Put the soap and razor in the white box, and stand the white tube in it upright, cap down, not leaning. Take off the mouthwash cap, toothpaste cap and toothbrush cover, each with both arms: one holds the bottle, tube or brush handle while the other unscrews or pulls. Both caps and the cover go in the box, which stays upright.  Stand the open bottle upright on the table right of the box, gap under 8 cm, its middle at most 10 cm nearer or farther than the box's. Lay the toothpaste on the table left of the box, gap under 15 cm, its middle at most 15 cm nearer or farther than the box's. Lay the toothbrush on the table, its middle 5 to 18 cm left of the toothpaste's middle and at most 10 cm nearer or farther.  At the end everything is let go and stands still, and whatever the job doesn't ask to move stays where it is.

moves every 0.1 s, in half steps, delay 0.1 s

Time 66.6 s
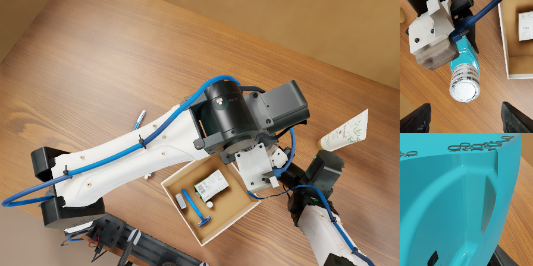C574 R535671290435534568561471573034 L526635284528595513411531465059

L513558505504498509500
L510554502503498510500
L510534502502498504500
L510522502500498500500
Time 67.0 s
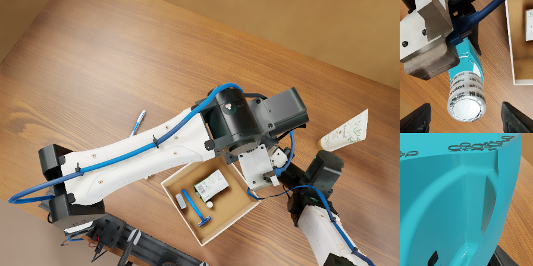C574 R535671290435534568562471573034 L528641285527595515411531465059

L506516499499498503495
L505510496499500503495
L503508496499500503490
L503508496499500503490
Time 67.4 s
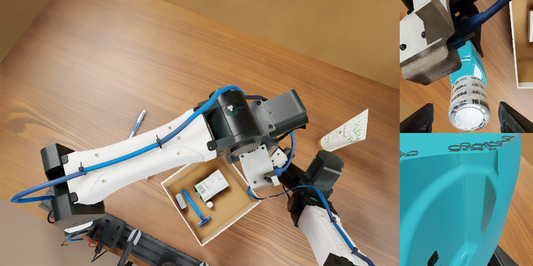C574 R535671290435534568562472573034 L529643285527595515411531466053

L505508496499500503490
L505508496499500503490
L503508496499500503490
L503508496499500503490
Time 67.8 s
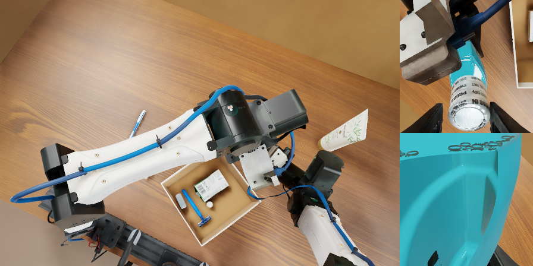C574 R535671290435534568562472573034 L529643285527595515411531465036

L503508496499500503490
L504506500500498500490
L504506500500498500490
L503506501501498502495
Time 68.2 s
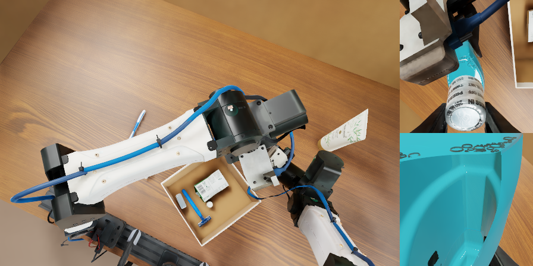C574 R535671290435534568562472573034 L529643285527595515411530465030

L503506501501500502495
L504502503494478496495
L504498503488456493505
R497496499 L504492505477420485500
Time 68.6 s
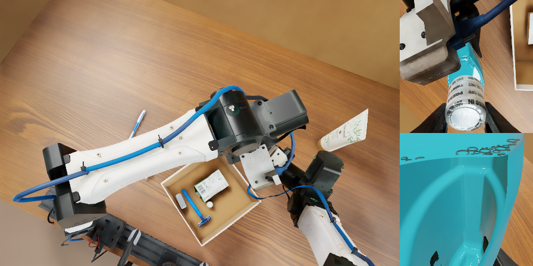C574 R535671290436535568562472573033 L529643285526595515414530460030

R497496499501498502505 L504486505469392477500
R497496499 L502484504464372475500
R497496499 L504484503460362473500
R497496499 L504482503459358471500
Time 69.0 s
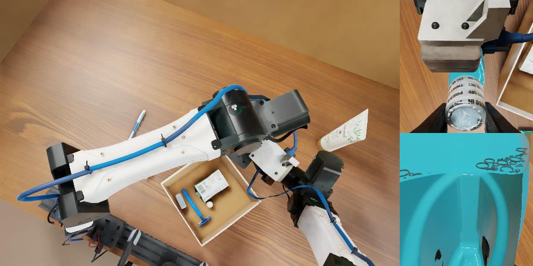C574 R535671290436535568562472573032 L529644285526596515446527420030

L504478505459356471500
L503476505458354469500
L503474507460354468500
L502472508466372472500
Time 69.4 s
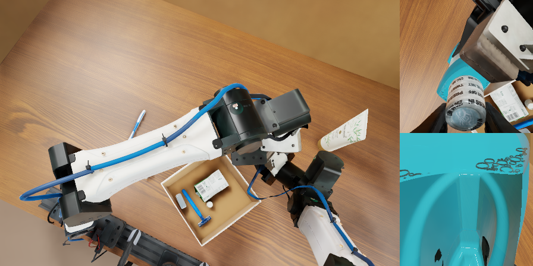C574 R535671290435534568562472573032 L529643284525596515513511402030

L501470511472390474500
L500468509481426480500
L497466508490456485500
L495470504497478490500
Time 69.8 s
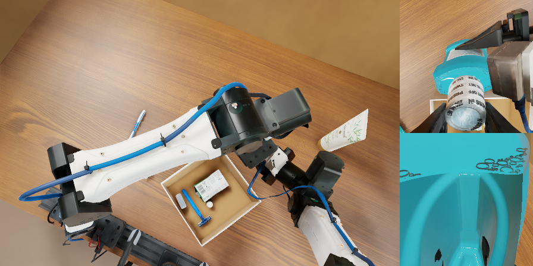C574 R535671290436534568562472573032 L529642283525596515559497419030

L494474501500490496500
L494474501502494495500
L496476502502498495500
R502504504 L497480504505498496500
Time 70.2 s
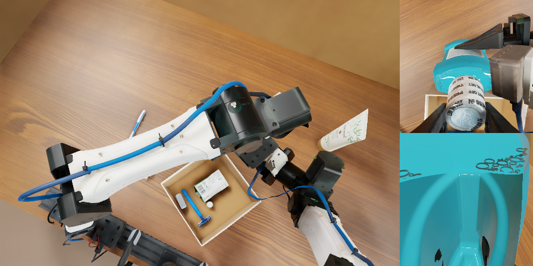C574 R535670289434533568562472574032 L528642283525596514564494423030

R501504502 L497480504505500496500
R501504502 L497480504
R503504501 L495480504505500496500
R501504502 L497480504
R501502502 L496480502
R503504501 L497480504
R503502501 L497480504
L497482504
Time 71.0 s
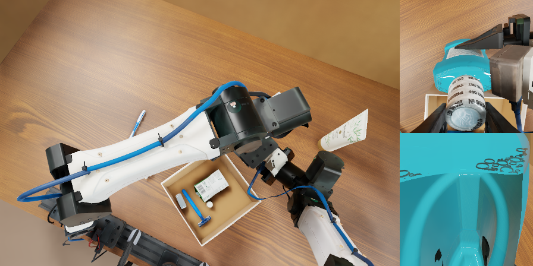C574 R535670290435534568562472573032 L528641283526596514564494424030

L499486503
L499490503
hold
L501506497
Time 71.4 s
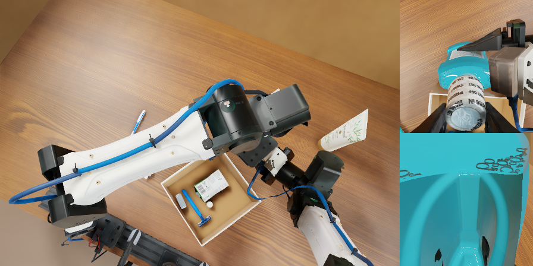C574 R535671290435534568562472573032 L528638283527595517565495424030

L503508496
L503508496
L501508497
L501508497
L501508497
L501508497
L501508497
L501508497
L499508498
L500506500
L496488495
L494470492
L481442483502522495500
L468428475503542488500
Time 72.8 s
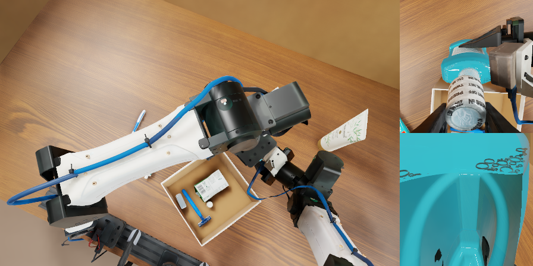C574 R535671290435534568562472573032 L527635283527595516564495423030

L458454460506568488500
L453476449511584490500
R509504487497504504500 L455518444513594494500
R517506472495508509500 L454552438512598501500
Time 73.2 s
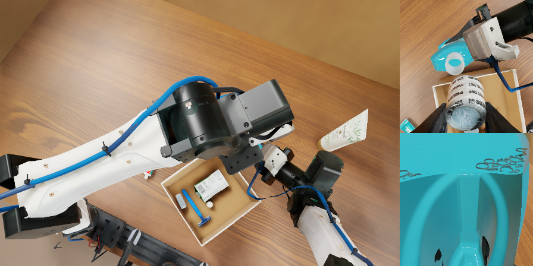C574 R535671290435534568562472573032 L522629277538592509536495407030

R527510451490514516500 L453570427512602506500
R531512436485518525500 L455572417512604503500
R533514422483524533500 L461572415514604497500
R535516412482528540500 L465574410515606495500
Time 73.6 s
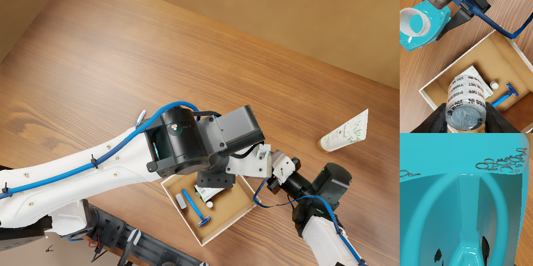C574 R540672283439533572570479569032 L515642268536593497488501401030

R534518406486530540500 L475576412515602495500
R532518406489530537500 L480578412515598495500
R529520413496530529500 L488588419513590496500
R526520421501528520500 L488596426513582498500
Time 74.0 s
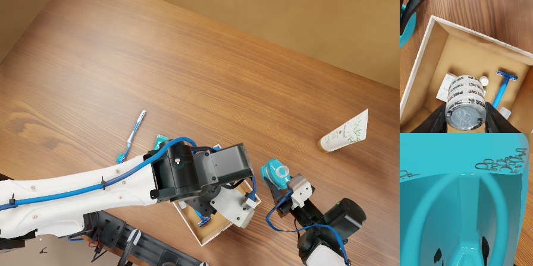C574 R549674270449527582584493554032 L512656255534593486441509419031

R518530431498524519500 L495600444509558500500
R508538438494522519500 L500608460504538505500
R501540453493516517500 L499610476502520508500
R496542460491514518500 L495606485500510509500
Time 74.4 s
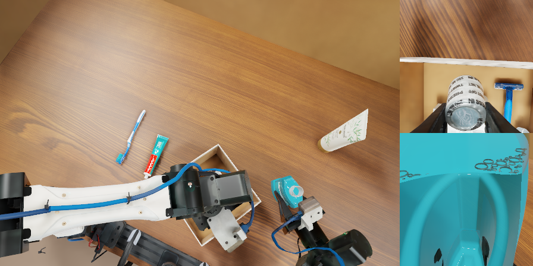C574 R555676261462523589591494540032 L514671248533593483421517440031

R491536473494508514500 L490588489499504507500
R487534482493504512500 L488576493497502508500
R484532486493500512500 L486556494499502507500
R485528487494500512500 L487544495498500505500
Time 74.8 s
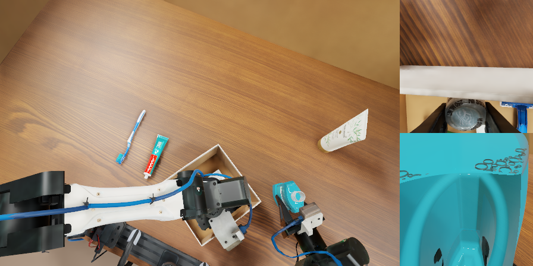C574 R557680259465523591593495536032 L516683247533593482420517442031

R486522489495500509500 L487530495498500505500
R486520489495500509500 L487524495499500507500
R486516489495500509500 L487522495497500508500
R484516490494500510500 L487520495499500507500
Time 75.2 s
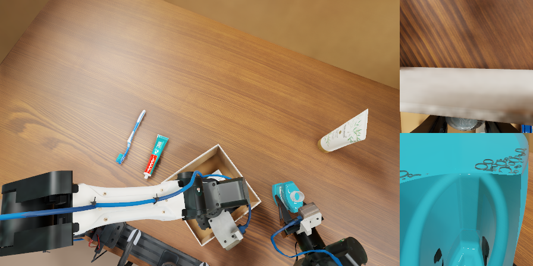C574 R557681259466523591593495536032 L516685247533593482420518443031

R484514490494500510500 L487518495499500507500
R486514489494500510500 L487518495499500507500
R486512489495500509500 L489516496498500505500
R487512491495500507500 L492510497
